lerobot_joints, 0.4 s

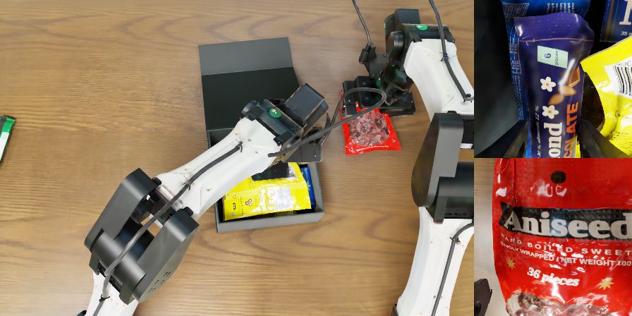R joints -2 135 109 -65 -9 -5, 448 -240 26, -2 16 -99, 6 -99 -16, 90. L joints -44 120 92 -54 -11 41, 341 -24 61, 25 4 -97, -96 -12 -25, 35. Camera 32 27 901, 34 0 -94, 0 -100 0
{"right_j1.pos": -1.6, "right_j2.pos": 134.7, "right_j3.pos": 108.6, "right_j4.pos": -65.5, "right_j5.pos": -9.2, "right_j6.pos": -5.4, "right_grip.pos": 99, "left_j1.pos": -44.0, "left_j2.pos": 119.7, "left_j3.pos": 92.2, "left_j4.pos": -53.7, "left_j5.pos": -10.8, "left_j6.pos": 40.9, "left_grip.pos": 39}

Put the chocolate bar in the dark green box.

{"right_j1.pos": 1.5, "right_j2.pos": 134.2, "right_j3.pos": 106.8, "right_j4.pos": -64.1, "right_j5.pos": -0.1, "right_j6.pos": -1.7, "right_grip.pos": 100, "left_j1.pos": -43.9, "left_j2.pos": 120.0, "left_j3.pos": 92.3, "left_j4.pos": -53.7, "left_j5.pos": -10.7, "left_j6.pos": 40.9, "left_grip.pos": 38}
